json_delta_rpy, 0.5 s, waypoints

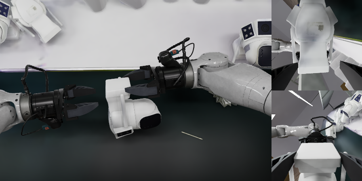R 371 23 180, -15 99 2, 69 12 -71, 76. L 342 125 159, 18 -97 -14, 68 22 -70, 90. Camera 144 1 836, 31 0 -95, 0 -100 0

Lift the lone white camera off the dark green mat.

{"right": {"position": {"x": 0.2, "y": 0.0, "z": 0.0}, "grip": 0.39}, "left": {"position": {"x": -12.2, "y": -5.6, "z": -4.9}, "rotation": {"roll": 2.4, "pitch": 0.9, "yaw": -11.5}}}
